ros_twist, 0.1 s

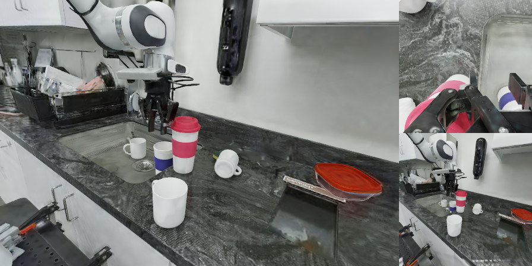R 443 -60 294, -12 -10 -99, -4 99 -10, 44. Camera 11 -474 520, 80 48 -36, 54 -84 8

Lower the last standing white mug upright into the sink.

twist: {linear: {x: -0.136, y: -0.227, z: 0.027}, angular: {x: 0.09, y: 0.15, z: -0.10}}
gripper: {position: 0.044}
